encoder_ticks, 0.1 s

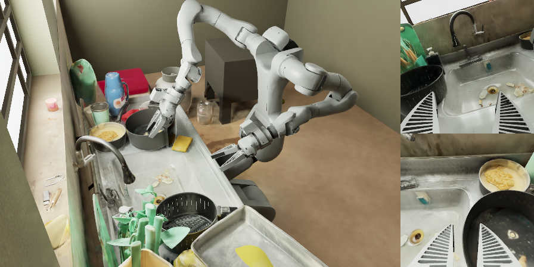R joints 38 -30 -131 -125 160 15 -59, 565 -59 221, 58 -3 -82, -5 -100 -1, 48. L joints 155 -10 -4 -168 22 23 -20, 363 260 227, 93 1 -36, -10 -96 -27, 119. Camera 796 1252 1107, -28 -78 -56, -94 34 0
2476,1711,561,626,3863,2222,1382,48,3811,1929,1998,137,2293,2311,1820,119

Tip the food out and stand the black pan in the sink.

2454,1752,533,648,3860,2251,1407,50,3811,1929,1998,137,2293,2311,1820,119
